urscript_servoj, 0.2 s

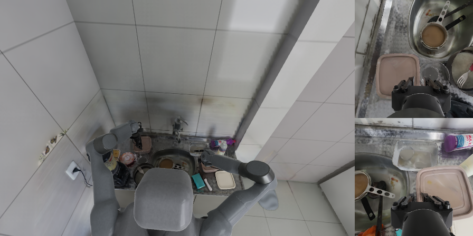R joints 58 42 -117 104 142 -21 33, 532 -263 226, 36 2 -93, 9 -100 1, 23. L joints -53 -69 129 -61 -72 14 54, 605 264 266, 3 -13 -99, -97 -23 0, 30. Camera -97 -69 1400, 69 3 -72, 7 -100 3
servoj([1.0106, 0.7362, -2.0467, 1.8149, 2.4766, -0.3694, 0.5744]) # right
rq_move(189) # right
servoj([-0.9261, -1.2072, 2.2474, -1.0666, -1.2610, 0.2441, 0.9416]) # left
rq_move(169) # left

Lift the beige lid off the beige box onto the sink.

servoj([1.0412, 0.7320, -2.0475, 1.8257, 2.4901, -0.3874, 0.5853]) # right
rq_move(185) # right
rq_move(170) # left
